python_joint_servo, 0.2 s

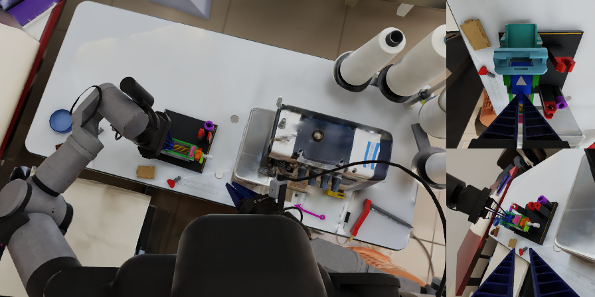R joints 3 -55 61 -130 58 23 37, 233 -24 158, 68 64 -36, 23 -65 -72, 23. L joints -41 45 -35 -94 68 88 -24, 351 148 113, -6 -21 -98, 95 -31 1, 8. Camera 145 -1 1159, 18 0 -98, 0 -100 0
right.servo_j([0.059, -0.956, 1.072, -2.267, 1.004, 0.402, 0.651])
right.gripper.move(0.023)
left.servo_j([-0.720, 0.782, -0.616, -1.649, 1.178, 1.529, -0.414])
left.gripper.move(0.008)

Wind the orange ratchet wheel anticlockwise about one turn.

right.servo_j([-0.127, -0.977, 1.203, -2.279, 0.832, 0.516, 0.434])
left.gripper.move(0.000)
